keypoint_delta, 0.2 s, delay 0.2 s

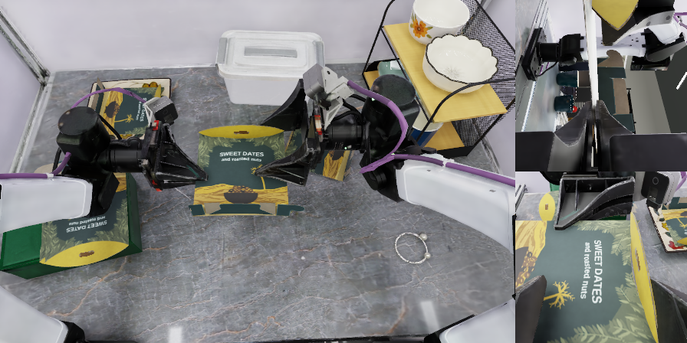R 7 472 311, -100 -1 -2, -2 3 100, 84. L -97 498 274, 100 0 0, 0 -100 2, 2. Camera 707, 0 87 49, 100 1 0

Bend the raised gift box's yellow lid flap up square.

R521444506497502504505502513 L500502500500504503500495503
